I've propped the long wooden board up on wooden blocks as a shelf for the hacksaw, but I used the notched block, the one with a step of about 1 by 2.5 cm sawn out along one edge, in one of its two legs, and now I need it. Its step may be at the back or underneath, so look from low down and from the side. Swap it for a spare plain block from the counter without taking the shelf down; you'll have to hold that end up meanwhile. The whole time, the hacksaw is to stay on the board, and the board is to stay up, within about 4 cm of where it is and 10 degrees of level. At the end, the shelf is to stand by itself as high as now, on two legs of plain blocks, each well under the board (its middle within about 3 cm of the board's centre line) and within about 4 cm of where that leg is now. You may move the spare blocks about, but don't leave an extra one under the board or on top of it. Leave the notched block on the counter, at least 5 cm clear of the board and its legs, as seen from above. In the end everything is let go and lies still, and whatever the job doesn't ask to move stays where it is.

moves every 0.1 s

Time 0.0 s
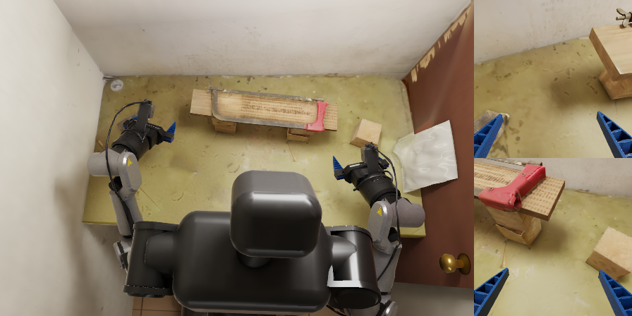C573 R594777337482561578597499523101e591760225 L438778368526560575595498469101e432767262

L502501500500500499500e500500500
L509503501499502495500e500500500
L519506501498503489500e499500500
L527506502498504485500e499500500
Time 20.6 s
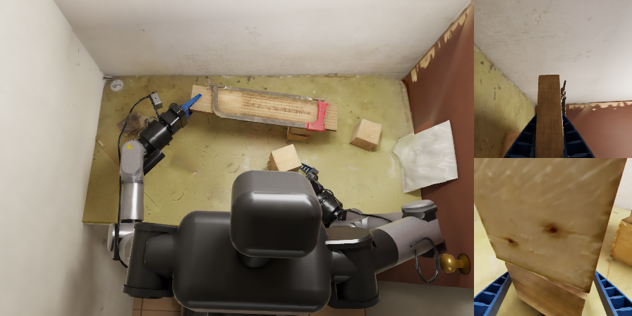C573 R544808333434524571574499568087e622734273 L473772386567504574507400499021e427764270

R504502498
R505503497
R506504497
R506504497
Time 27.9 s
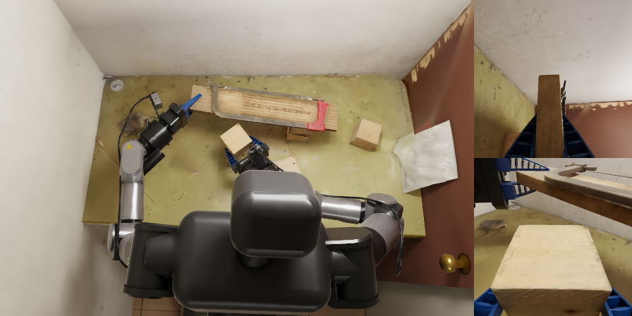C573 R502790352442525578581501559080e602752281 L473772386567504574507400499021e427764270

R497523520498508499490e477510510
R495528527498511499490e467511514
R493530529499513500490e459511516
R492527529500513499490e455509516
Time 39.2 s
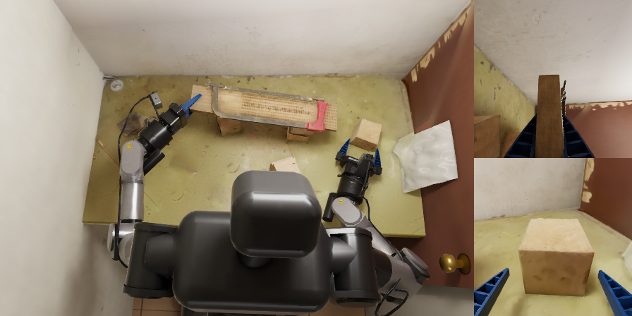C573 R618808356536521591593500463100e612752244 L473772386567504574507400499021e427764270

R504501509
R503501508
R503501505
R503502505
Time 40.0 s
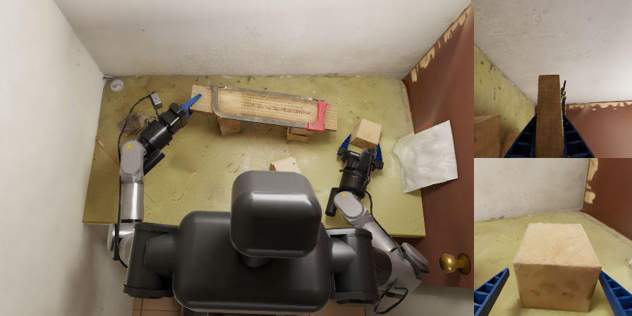C573 R620808361535521591593500464100e612752248 L473772386567504574507400499021e427764270

R503501505
R503501505
R503501504
R502501504
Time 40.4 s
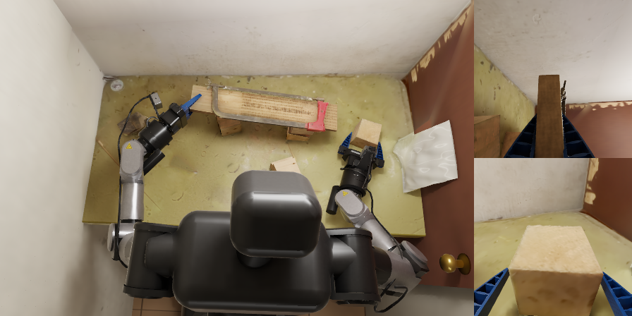C573 R621808362535521591593499464100e612752249 L473772386567504574507400499021e427764270

R502501505
R502502505
R502502504
R502501504
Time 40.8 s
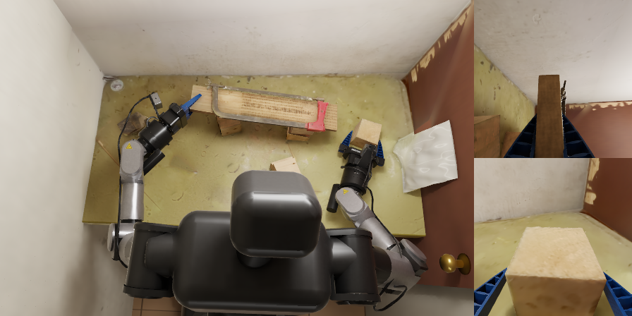C573 R621808364535521591593499464100e612753250 L473772386567504574507400499021e427764270

R502501504
R501501502
hold
hold
hold
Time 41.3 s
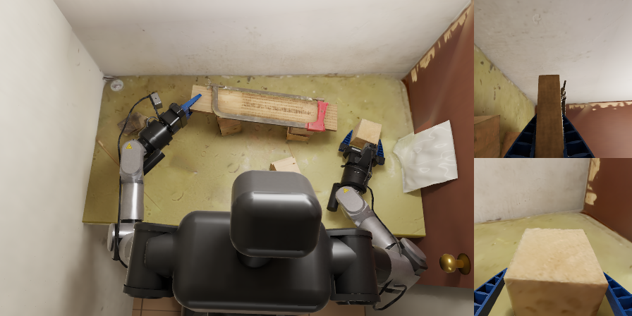C573 R622808365535521591593500464100e612753251 L473772386567504574507400499021e427764270

R501501500500500501460
R501500501500500500460
R501500500500500500460
R500500500500500500460
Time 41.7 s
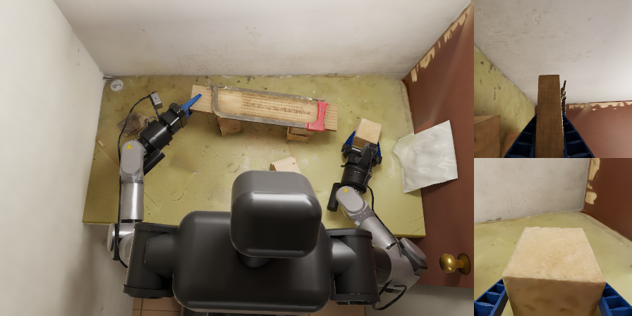C573 R622809365535522591593500464079e612753251 L473772386567504574507400499021e427764270

R500499500500500500460
R500499500500500500460
R498497497500499500490
R496495494
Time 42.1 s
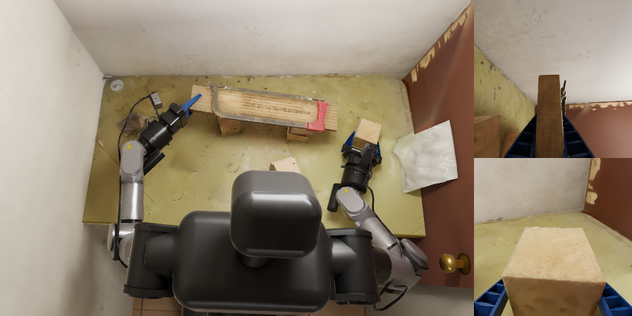C573 R621808364534522591594500465079e613752250 L473772386567504574507400499021e427764270

R494491489500497500490
R492487487501496500490
R486479477500494499490
R479471468500492499490
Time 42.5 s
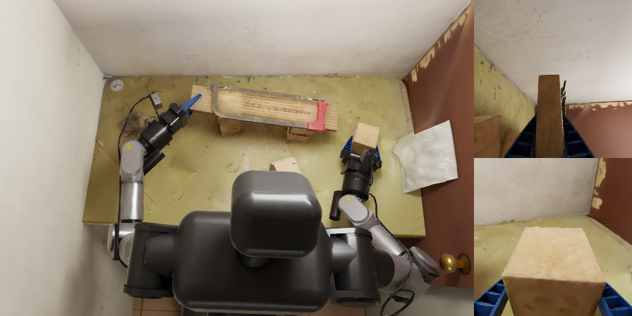C573 R616801357528521594596500472079e617746243 L473772386567504574507400499021e427764270

R478469462500491500490
R477468462500491500490
R477468462500491500490
R476467462500491499490
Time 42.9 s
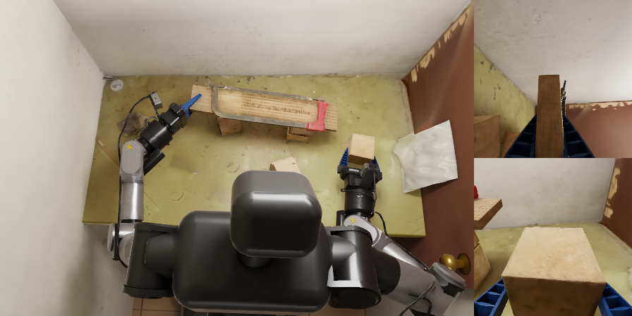C573 R606788342516521596599501484079e624732233 L473772386567504574507400499021e427764270

R480474468500492499490
R483479474500493500490
R492488486500497500490
R497495495
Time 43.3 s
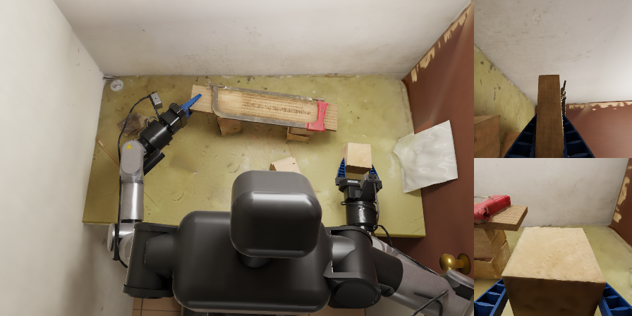C573 R601782333509522597600501491079e627722230 L473772386567504574507400499021e427764270

R500498500
hold
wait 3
R493501502500498500490e500502502
R475505506499495500490e499510507
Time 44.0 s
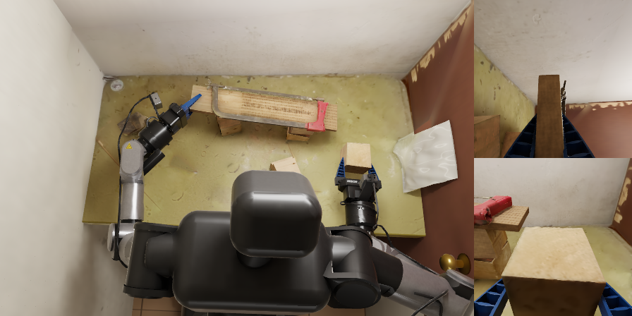C573 R599782334507522597600500493079e627723231 L473772386567504574507400499021e427764270

R449510510498489501490e497521514
R424512513497484503490e495529521
R406508513498479503490e493533529
R395500509500475503490e491532536
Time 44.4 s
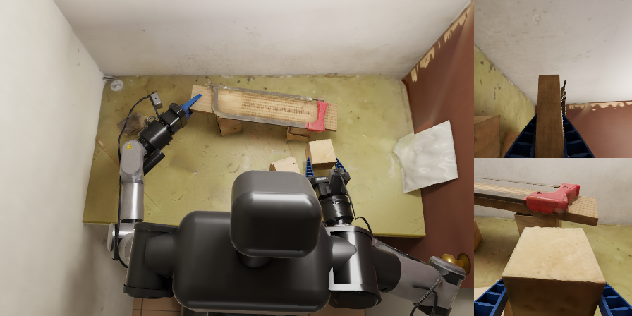C573 R568786338483525595598501517079e625733239 L473772386567504574507400499021e427764270

R394493503502474502490e490529539
R403489495503475501490e489524538
R423489491503479500490e491516532
R452492492502486500490e494509521
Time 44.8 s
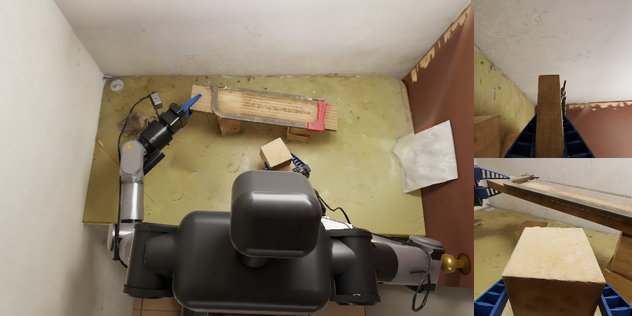C573 R534783336455522586588499547079e622742252 L473772386567504574507400499021e427764270

R480495496501494501490e497504509
R495499499
R498500499
R498500499
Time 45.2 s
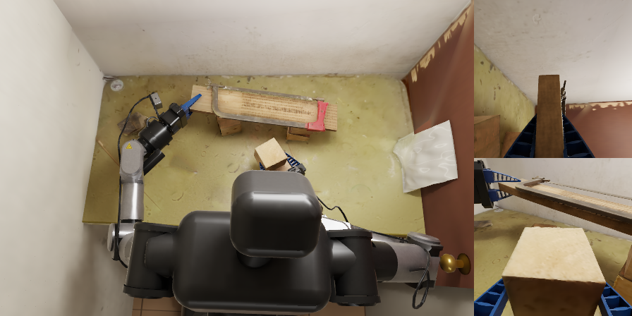C573 R531783336452521585587500549079e621743254 L473772386567504574507400499021e427764270

R498500499
R498500499
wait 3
R495502505e495506505
R482506517500501500490e484518519
R464510530e471529536
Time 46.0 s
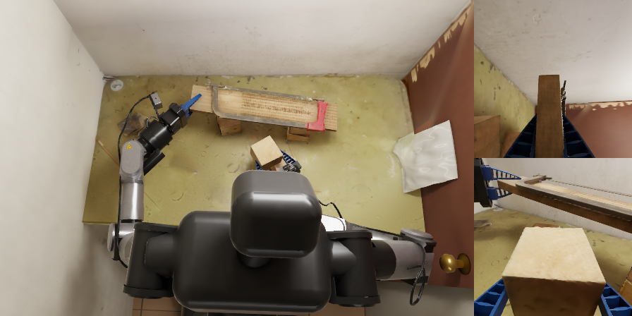C573 R526785340453522585587499549079e617747258 L473772386567504574507400499021e427764270

R449508534e461530547
R446504529501498501490e460523547
R459501518e471512533
R482500508e487504515
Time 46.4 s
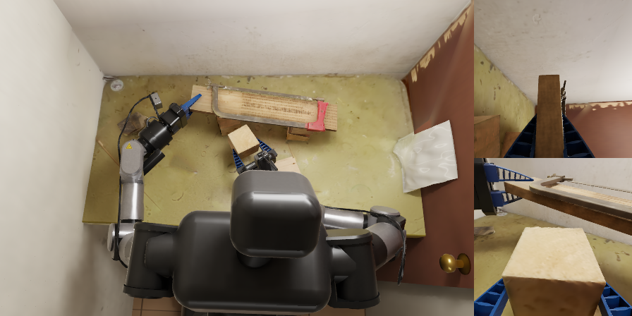C573 R508786350451520585586500550079e604755273 L473772386567504574507400499021e427764270

R497501502
R501502500
R501502500
R501502501
R501501501
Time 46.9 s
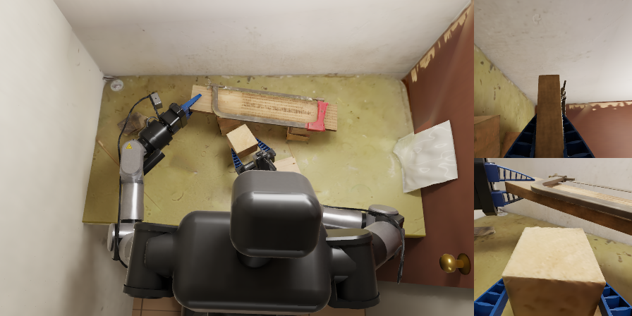C573 R508787350451521585586500550079e603755274 L473772386567504574507400499021e427764270

hold
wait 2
R500500501
R499500503
R498500504500501499490
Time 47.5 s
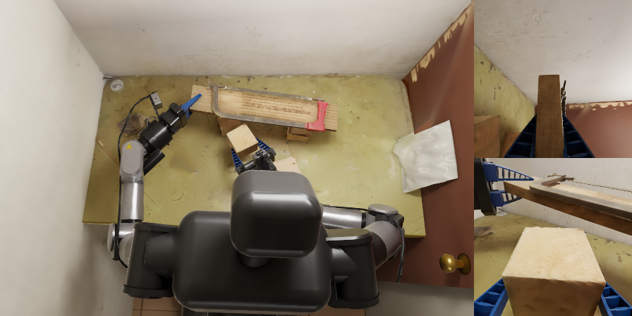C573 R508787350451521585587500550079e603755274 L473772386567504574507400499021e427764270

R497500505
R497500504500501500490
R498500504
R498501504500502500490
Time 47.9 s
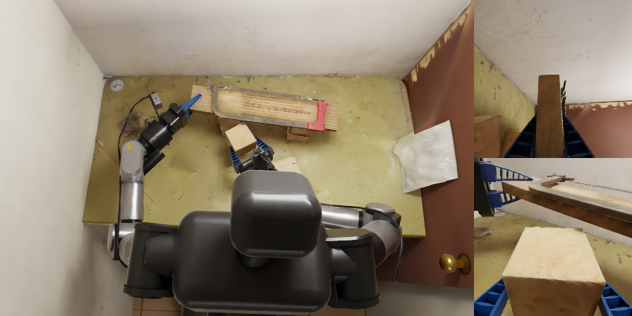C573 R507787352452521585587499549079e601756275 L473772386567504574507400499021e427764270

R499500505
R498500504
R498500505
R498501505500501500490
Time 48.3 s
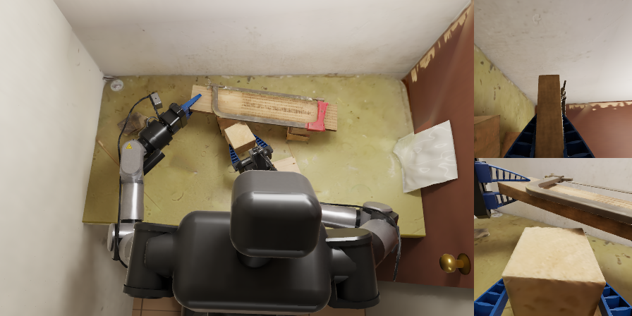C573 R506787353454521586588499547079e600756276 L473772386567504574507400499021e427764270

R498501504
R498501504500502500490
R498500504
R497500504
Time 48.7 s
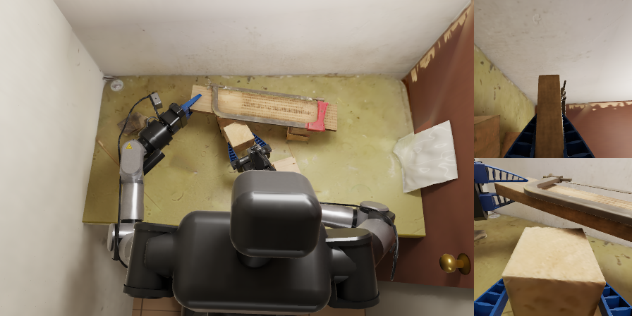C573 R505787355455521587589499546079e598758277 L473772386567504574507400499021e427764270

R498500505500501500490
R498500505
R498500504500502500490
R498501504
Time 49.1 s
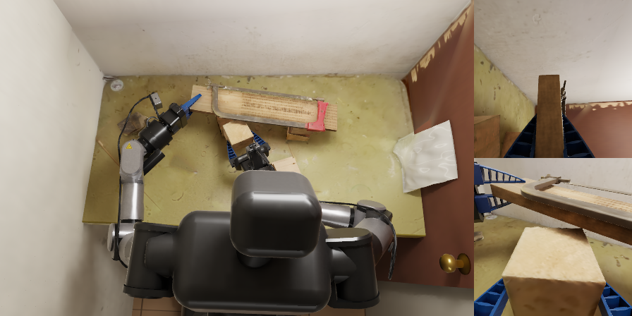C573 R504787357457521588590499544079e596758278 L473772386567504574507400499021e427764270

R498501504
R499501504
R498500504500501500490
R497500503
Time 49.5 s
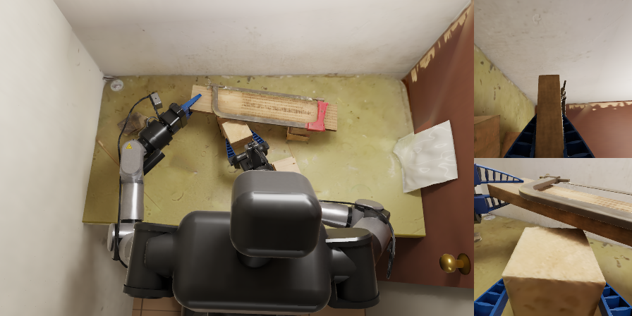C573 R504787358458521588590500543079e594759278 L473772386567504574507400499021e427764270

R498500504
R499501505500501499490
R498501505
R498500504500501500490
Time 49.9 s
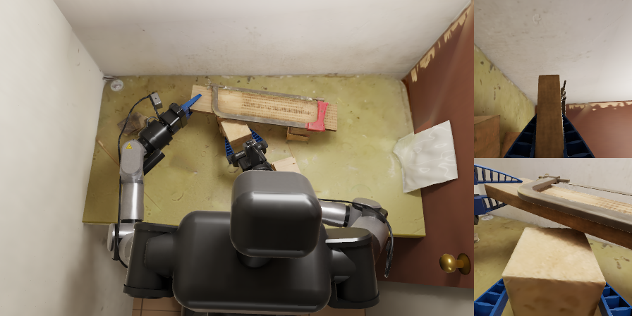C573 R503787360459522589591499542079e593759279 L473772386567504574507400499021e427764270

R498500504
R498500504500502500490
R498500505
R498501505
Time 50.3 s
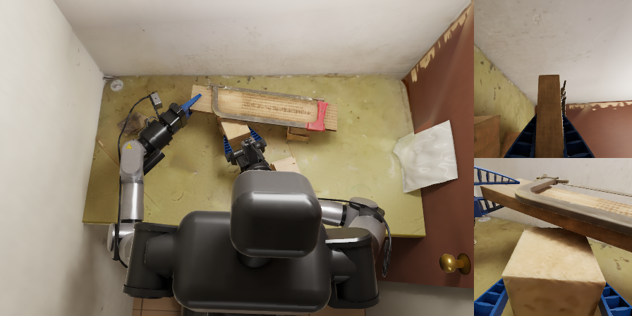C573 R502787361461522589592499540079e591760280 L473772386567504574507400499021e427764270

R499501505
R498500504500501500490
R497500504
R497500504
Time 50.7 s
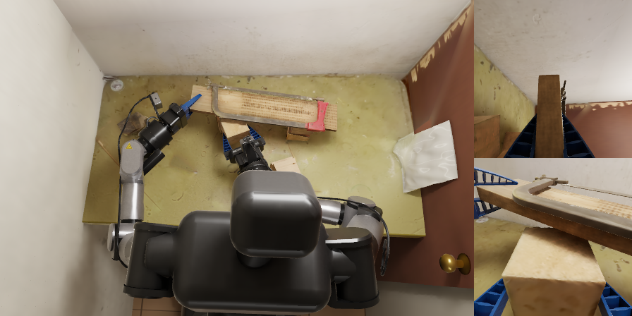C573 R501787363462521590592499539079e589760281 L473772386567504574507400499021e427764270

R498501504500501500490
R498500504
R498500504500501500490
R499500505
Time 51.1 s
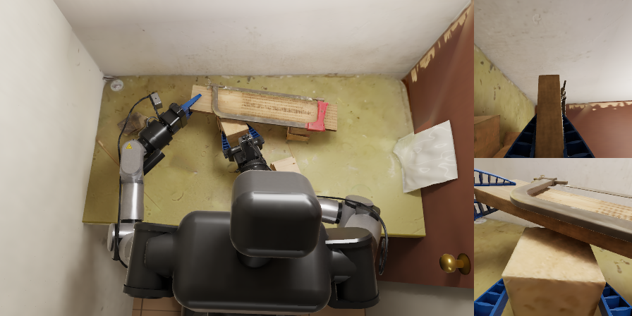C573 R501787364463522590592499538079e588760282 L473772386567504574507400499021e427764270

R498501505
R498500505500501500490
R498500504
R499500504
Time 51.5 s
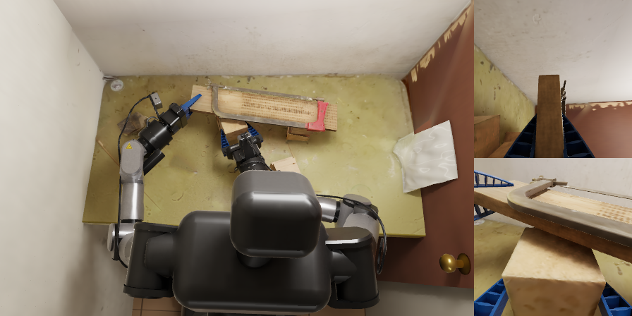C573 R500787366464522591593499537079e586760282 L473772386567504574507400499021e427764270

R499501505500501500490
R497500505
R498500504
R499500504500501500490
